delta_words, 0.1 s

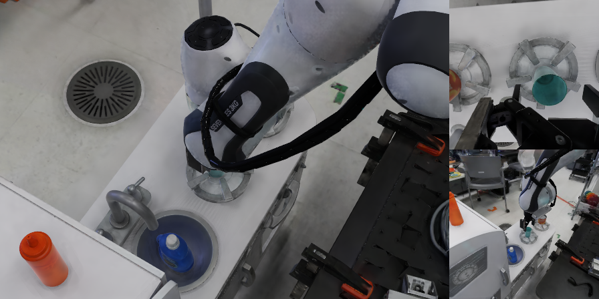R -11 1004 538, 3 100 -1, -55 1 -84, 80. Camera 1103, 0 88 47, 100 0 0

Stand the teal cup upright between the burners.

R left 5 down 18 away 3 tipnear 1 cw 1 close 1
